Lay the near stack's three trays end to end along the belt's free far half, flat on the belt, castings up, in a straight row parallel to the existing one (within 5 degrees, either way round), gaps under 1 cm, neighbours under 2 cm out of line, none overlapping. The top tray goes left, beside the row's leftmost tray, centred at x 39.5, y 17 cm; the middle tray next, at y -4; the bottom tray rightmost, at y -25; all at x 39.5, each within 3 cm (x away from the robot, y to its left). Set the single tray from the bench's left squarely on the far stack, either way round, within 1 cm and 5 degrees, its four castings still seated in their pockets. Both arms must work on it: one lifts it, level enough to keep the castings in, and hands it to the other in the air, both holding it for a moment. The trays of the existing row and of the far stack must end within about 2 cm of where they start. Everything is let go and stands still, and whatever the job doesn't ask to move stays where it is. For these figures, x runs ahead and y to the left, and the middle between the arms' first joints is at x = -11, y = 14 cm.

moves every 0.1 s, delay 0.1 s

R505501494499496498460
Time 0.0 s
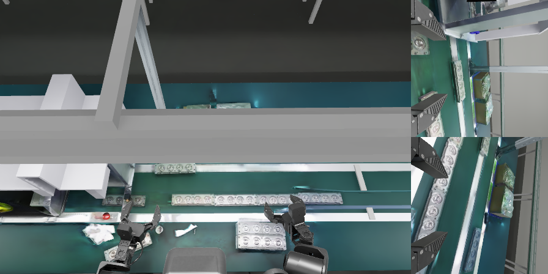C561 R574788332479559578596499527108e569773206 L432792333516529594599499483108e412764186

R510501489499492495460
R523504476497483489460
R531506465496476486460
R540508460495475483460
R540509459494475483460e536453475
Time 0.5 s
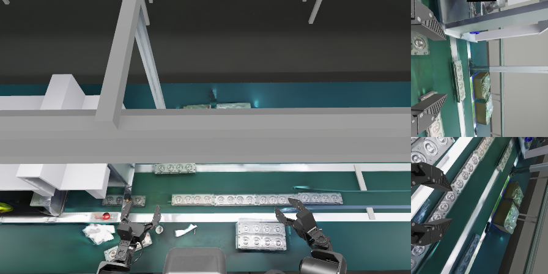C561 R581788322466564569583486554056e581763197 L432792333516529594599499483108e412764186

R539509459494474483460e532458483
R536510459494474483465
R526519460495474483477
R515527459495472483491
R505532459495472484500
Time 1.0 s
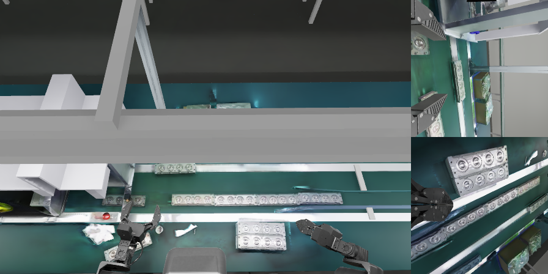C561 R596794303460580545539471587000e594746190 L432792333516529594599499483108e412764186

R501534460495472484500
R498527470495480489500
R499517480497488493500
R499508491499494497500
R500503497
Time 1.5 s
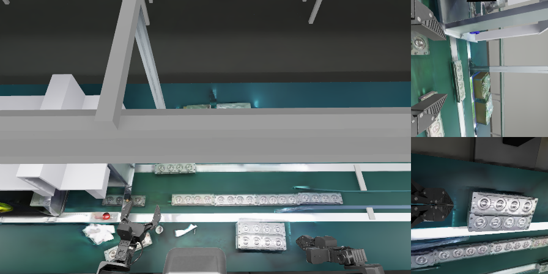C561 R596806288466590526500472596000e597740189 L432792333516529594599499483108e412764186

hold
hold
hold
R495507499
R490513499
R485520499
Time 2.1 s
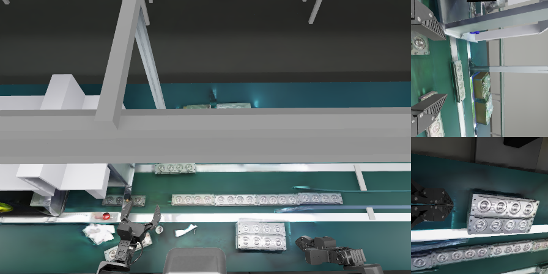C561 R596808288466590526499472596000e597740189 L432792333516529594599499483108e412764186

R482523500
R481522500499501501500
R482519500
R485510501
R487503500
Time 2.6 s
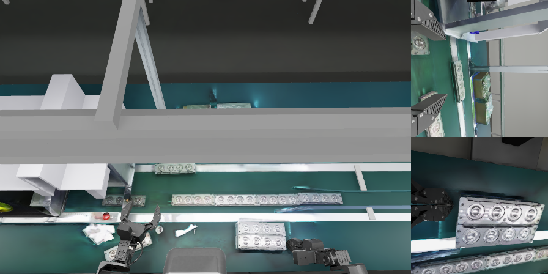C561 R588817287466590525499473596000e595743188 L432792333516529594599499483108e412764186

R489500501
R489500501
R486500501
R479499501
R472498501
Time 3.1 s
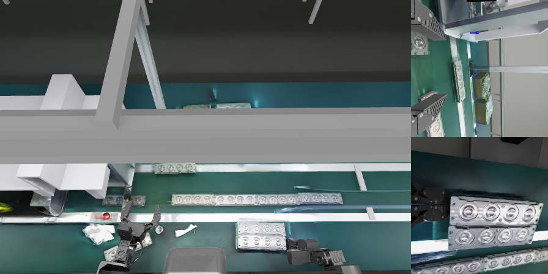C561 R585819287468591525501474596000e592744187 L432792333516529594599499483108e412764186

R465498501501498503500
R466498501501498502500
R467497501501498502500
R466497500501498503500
R466497500501498503500
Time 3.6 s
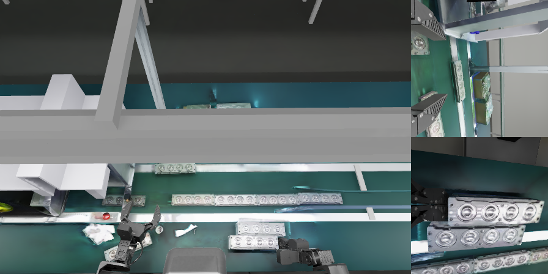C561 R575819288469592526501473596000e589745185 L432792333516529594599499483108e412764186

R467497500501498503500
R465497501501497503500
R466497501501498503500
R466497501501498503500
R465496501501498503500
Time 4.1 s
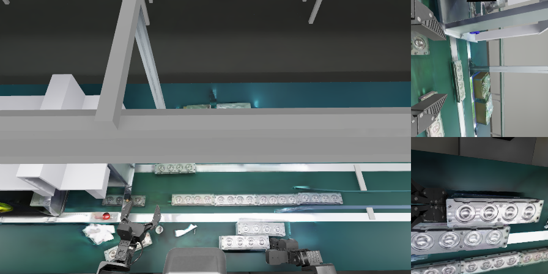C561 R565819288469592526501473596000e585747184 L432792333516529594599499483108e412764186

R465496501500498504500
R465496501500498504500
R466496501501497503500
R465495501501497503500
R466495500501498503500
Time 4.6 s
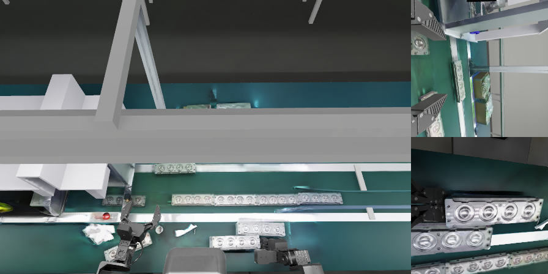C561 R555819288469592526501473596000e583749184 L432792333516529594599499483108e412764186

R477495500501498503500
R487495499501498504500
R503488500501498503500
R514481499
R513464500
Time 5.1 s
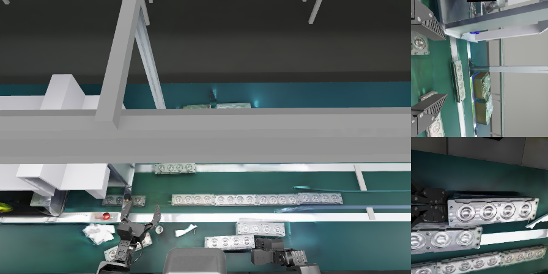C561 R551816288465590526500473596000e582750184 L432792333516529594599499483108e412764186

R508451501499501499500
R488457503496501504540
R473470505494500508540
R459483505491500512540
R451490505489500514540e525518540
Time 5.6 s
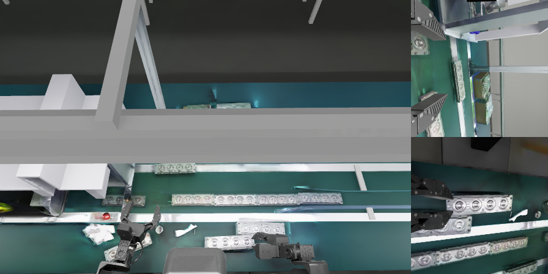C561 R548799287460590519502480598026e586751187 L432792333516529594599499483108e412764186

R452498504490500513540e524513539
R458503503491499511529
R471507501494499508515
R483508502497499505505
R493505501498500502500e506499507
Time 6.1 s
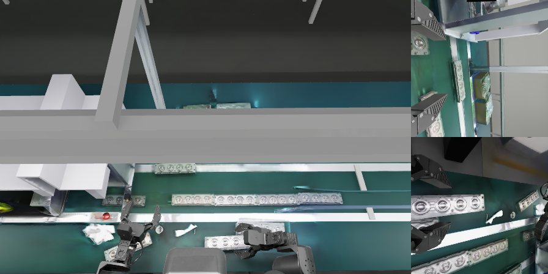C561 R527800288442581504505499600077e593759204 L432792333516529594599499483108e412764186

R497501501e507497505
hold
hold
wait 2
R503500500500497500500
R506501500500493500500
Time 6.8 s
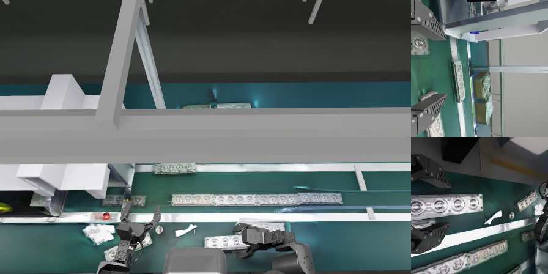C561 R525800288441581502504500600077e595758205 L432792333516529594599499483108e412764186

R504507502500494500500
R500513502501496500500e511494507
R494516500e509494505
R492518497
R493512498
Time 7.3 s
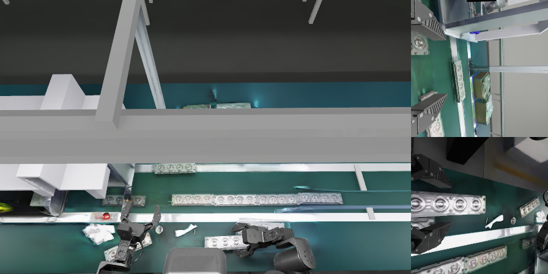C561 R525804288441580499497499600077e598757208 L432792333516529594599499483108e412764186

R497506499
R500502500500500500460
R500501500500500500460
R500501500500500500460
R500501500500500500460
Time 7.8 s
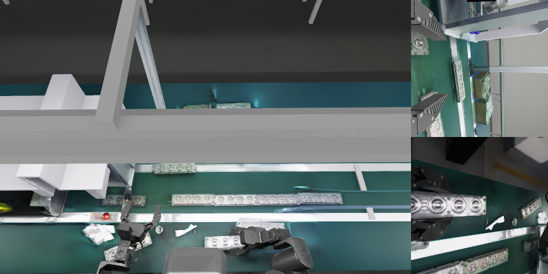C561 R523807288441580498496500600054e598757208 L432792333516529594599499483108e412764186

R500501500500500500460
R500501500500500500460
R500492499
R499484498
R494470502
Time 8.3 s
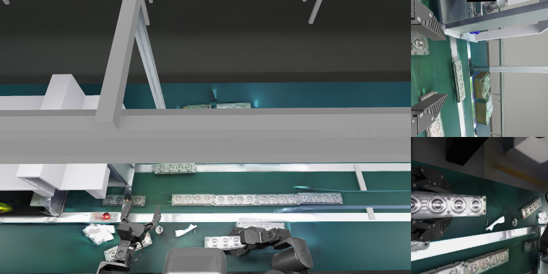C561 R524806287441581497497501600054e598758210 L432792333516529594599499483108e412764186

R491462507
R482472528
R474486545e509514576
R470494558502500500490e501513586
R469496561
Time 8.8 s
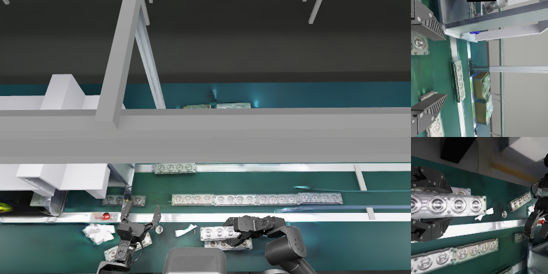C561 R516797298441580497498502600054e599762230 L432792333516529594599499483108e412764186

R467496563
R466496563
R466504564502500501490
R467510564
R467514563
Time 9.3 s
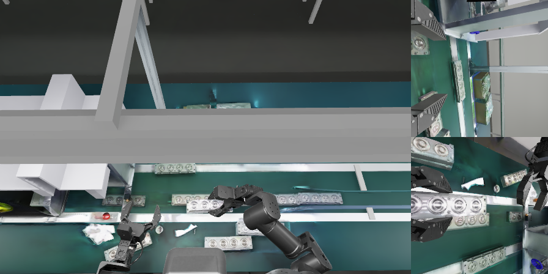C561 R500800329441581498499501600054e586767263 L432792333516529594599499483108e412764186

R466514564502501500490
R468515559
R470516554
R479519538
R486521523
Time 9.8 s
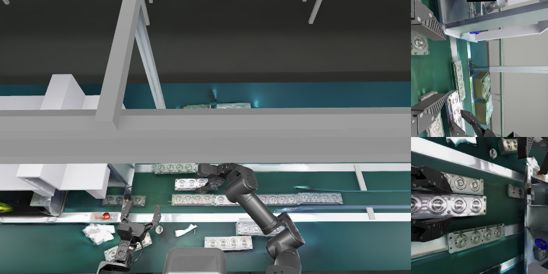C561 R486810354441581500500500600054e568766281 L432792333516529594599499483108e412764186

R493519509
R496514503e500498502
R496508502e503498502
R498506502
R499500503
